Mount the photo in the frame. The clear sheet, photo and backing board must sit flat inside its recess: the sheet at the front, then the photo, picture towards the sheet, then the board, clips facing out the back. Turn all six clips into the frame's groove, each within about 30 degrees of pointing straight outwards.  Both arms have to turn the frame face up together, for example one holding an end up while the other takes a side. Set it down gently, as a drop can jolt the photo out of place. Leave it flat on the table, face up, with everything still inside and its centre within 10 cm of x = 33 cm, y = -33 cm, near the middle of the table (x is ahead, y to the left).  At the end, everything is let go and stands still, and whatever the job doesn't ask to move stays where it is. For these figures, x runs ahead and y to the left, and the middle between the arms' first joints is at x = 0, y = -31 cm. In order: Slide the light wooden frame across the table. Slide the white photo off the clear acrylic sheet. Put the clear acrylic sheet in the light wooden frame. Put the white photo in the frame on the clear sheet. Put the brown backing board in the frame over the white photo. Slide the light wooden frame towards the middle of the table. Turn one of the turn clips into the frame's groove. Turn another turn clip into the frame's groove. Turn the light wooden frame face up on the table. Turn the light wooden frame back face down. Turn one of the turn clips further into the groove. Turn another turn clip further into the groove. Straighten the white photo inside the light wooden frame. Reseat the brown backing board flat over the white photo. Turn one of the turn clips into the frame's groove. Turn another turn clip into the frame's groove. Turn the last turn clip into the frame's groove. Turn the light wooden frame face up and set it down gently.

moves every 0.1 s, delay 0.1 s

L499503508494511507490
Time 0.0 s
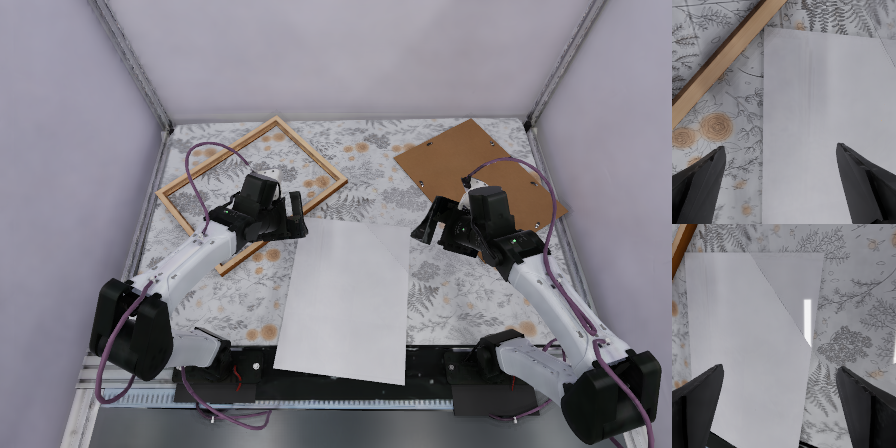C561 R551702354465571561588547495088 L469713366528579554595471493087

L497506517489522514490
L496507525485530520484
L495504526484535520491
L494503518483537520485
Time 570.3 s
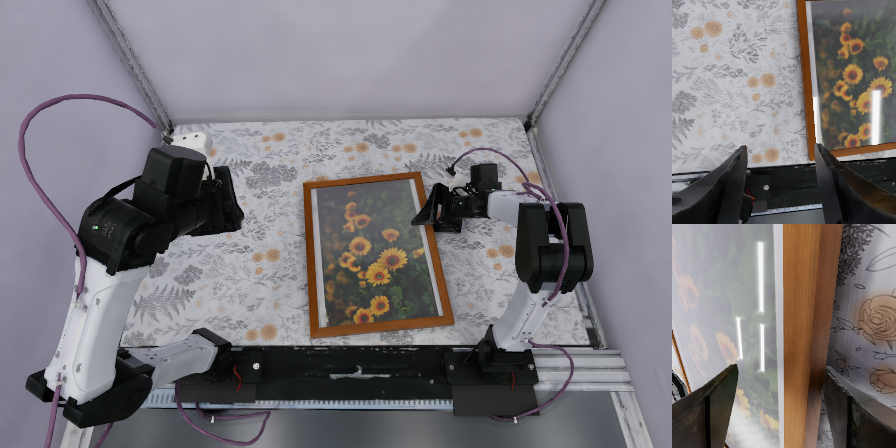C561 R554733379439571535577564504065 L449652343512570570599483500052

R521500510504504479505
R523500510504504480506
R525499509504504481505
R527500509503504483500
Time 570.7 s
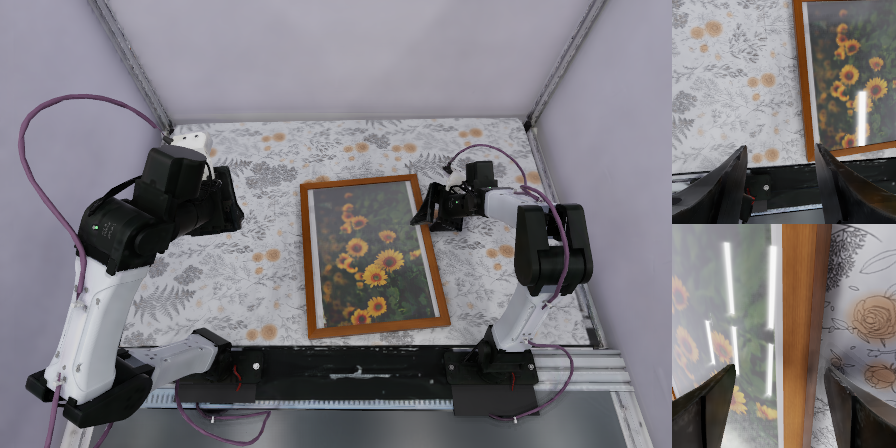C561 R555733380445575536582558505070 L449652343512570570599483500052

R525500508503503484500
R523499508502503486500
R521499507502503487500
R521499507502503488500
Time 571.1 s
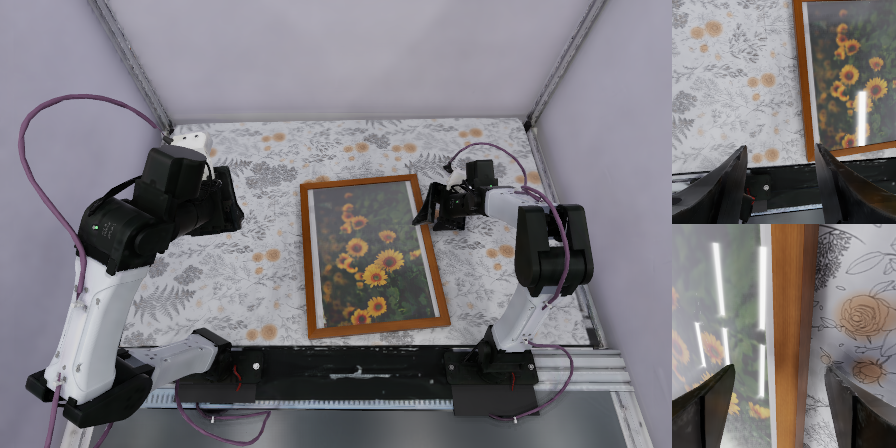C561 R557733380447577536584554506070 L449652343512570570599483500052

R519499507502503489500
R519499507502504489500
R518498507502504490500
R514498506502503492500
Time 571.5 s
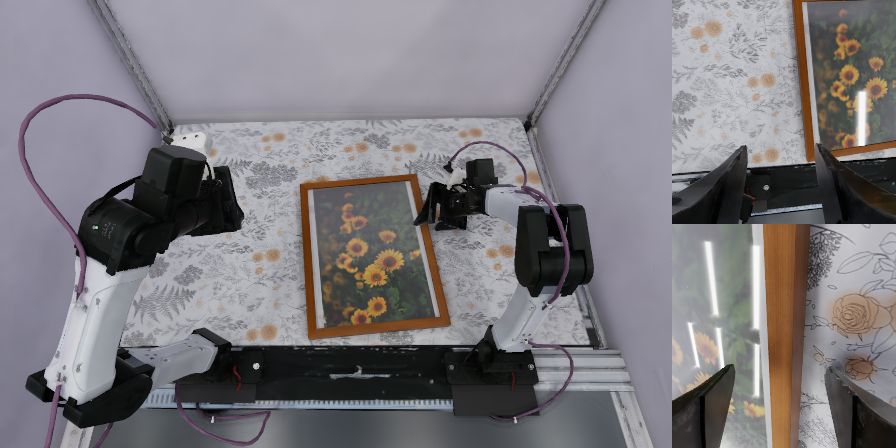C561 R559733380451579536586551506070 L449652343512570570599483500052

R511498505502503494500
R507499504502502496500
R504500502
hold
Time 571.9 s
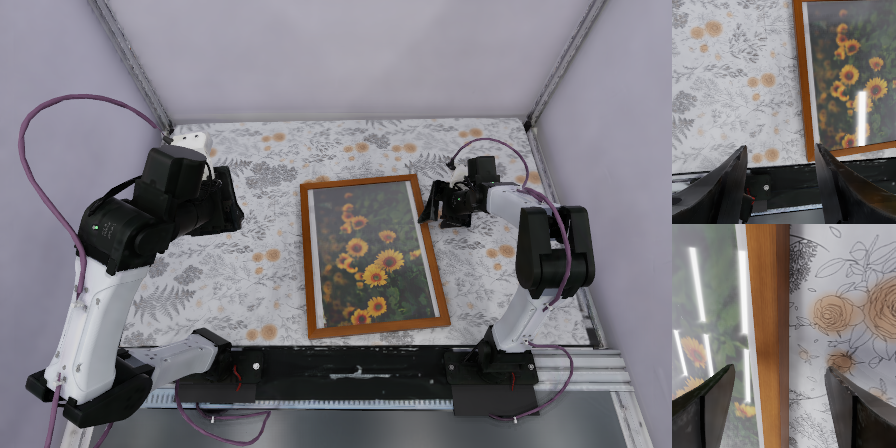C561 R561733382457581539589545505070 L449652343512570570599483500052

hold
hold
hold
R500482500
R502464500
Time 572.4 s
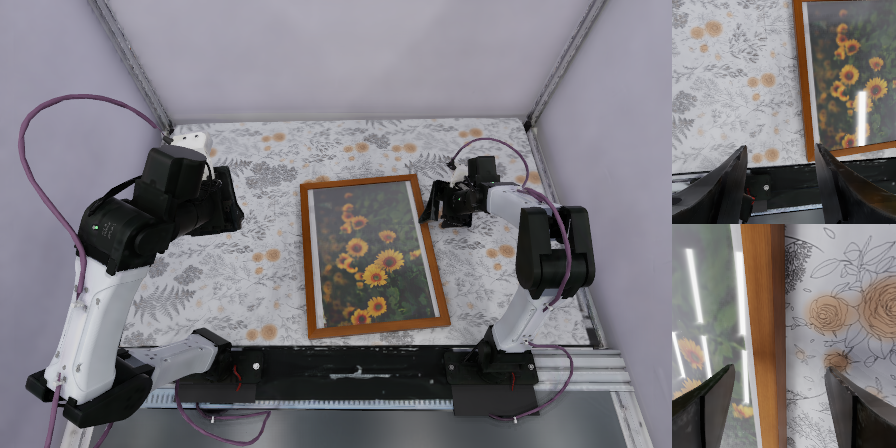C561 R562733382457582539589545504070 L449652343512570570599483500052

R506447500499500500500
R509439500
R512442495496498499500
R515451489492497498500
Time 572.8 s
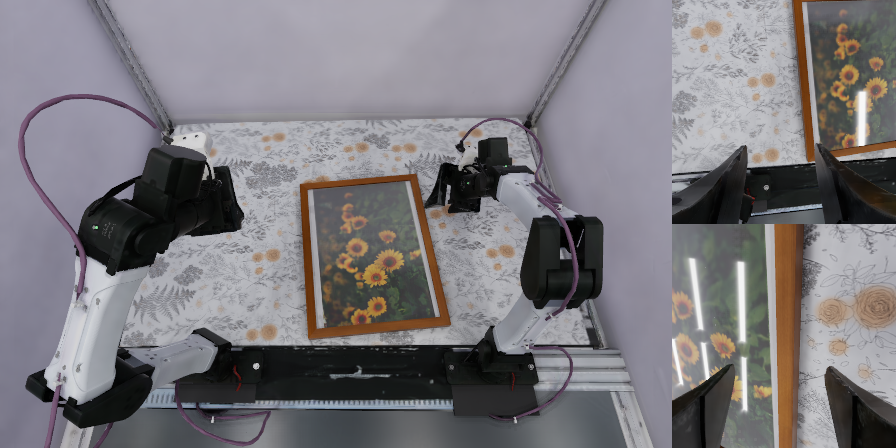C561 R565713386458579544590544506070 L449652343512570570599483500052

R515456485489497497500
R515457484488496497500
R509476484489497498500
R505496484488497499500
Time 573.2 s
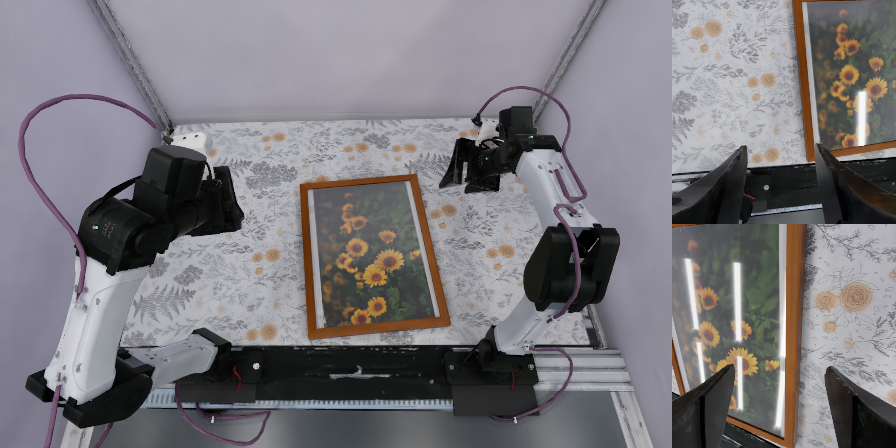C561 R570694387461580544591540508070 L449652343512570570599483500052

R500517484487498500500
R499520487488499500500
R499517494492499500500
R499515497494499500500
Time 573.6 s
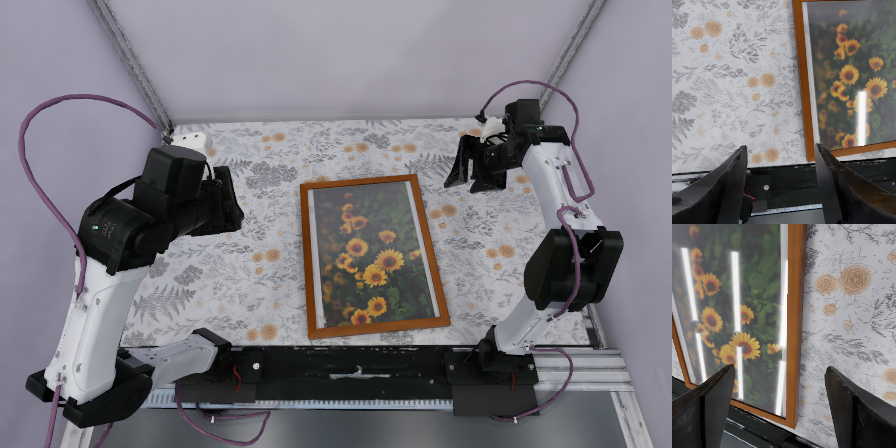C561 R570694383460583538591541506070 L449652342512570570599483500052

R499513498495499500500
R500509499497500500500
R500504499
hold
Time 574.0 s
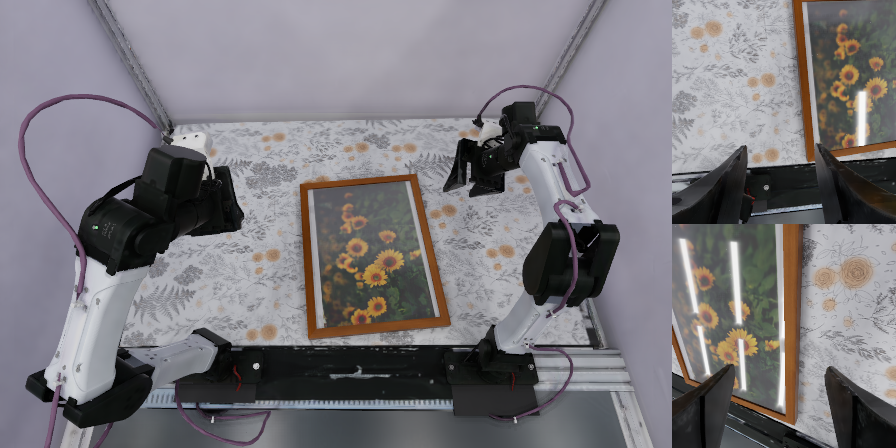C561 R570698383460585535591541505070 L449652342512570570599483500052

hold
hold
hold
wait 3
R500498501
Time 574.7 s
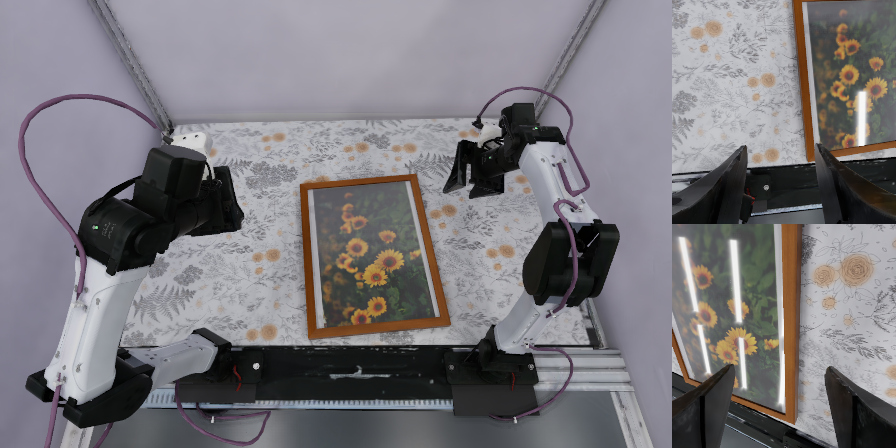C561 R570698382460585534591541504070 L449652342512570570599483500052

R500498501
R500498501
R500498501
R500497501
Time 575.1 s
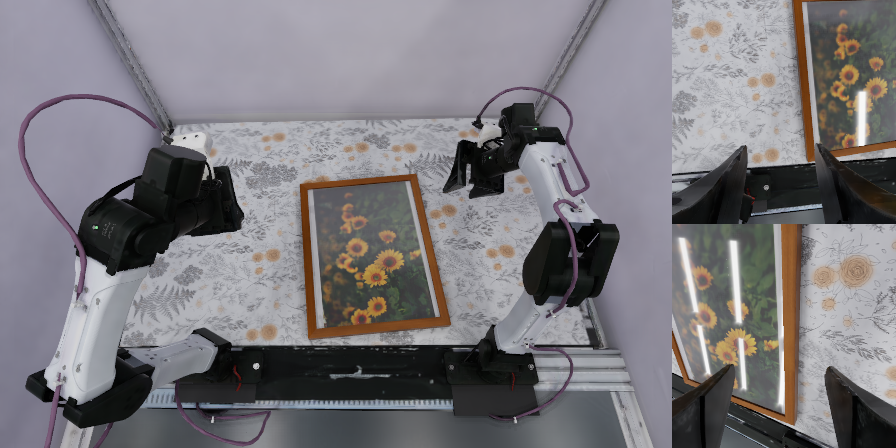C561 R570698382460585534591541504070 L449652342512570570599483500052

done
